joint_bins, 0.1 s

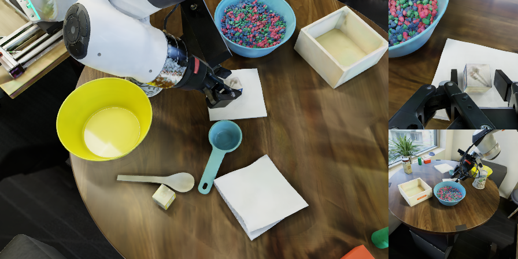R joints 4 19 -15 -112 65 127 65, 667 18 34, 34 63 -70, 88 -48 0, 50. Camera 881 -328 615, -30 33 -89, 74 67 0

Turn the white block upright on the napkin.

128 128 128 128 128 127 128 31
